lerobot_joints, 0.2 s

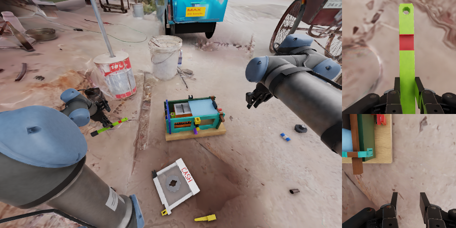R joints -85 -99 -84 -85 91 -6, 571 -390 293, 1 0 -100, 18 -98 0, 32. L joints -54 -104 -109 -55 76 85, 549 457 105, 16 -19 -97, -77 -63 0, 20. Camera 94 4 750, 66 6 -75, 6 -100 -3
{"right_j1.pos": -85.1, "right_j2.pos": -99.4, "right_j3.pos": -84.4, "right_j4.pos": -85.3, "right_j5.pos": 90.6, "right_j6.pos": -6.3, "right_grip.pos": 36, "left_j1.pos": -54.2, "left_j2.pos": -104.1, "left_j3.pos": -109.5, "left_j4.pos": -55.4, "left_j5.pos": 75.7, "left_j6.pos": 85.4, "left_grip.pos": 23}

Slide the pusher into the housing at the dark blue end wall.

{"right_j1.pos": -85.1, "right_j2.pos": -99.4, "right_j3.pos": -84.4, "right_j4.pos": -85.3, "right_j5.pos": 90.6, "right_j6.pos": -6.3, "right_grip.pos": 36, "left_j1.pos": -61.8, "left_j2.pos": -105.7, "left_j3.pos": -106.3, "left_j4.pos": -57.2, "left_j5.pos": 75.4, "left_j6.pos": 86.4, "left_grip.pos": 0}
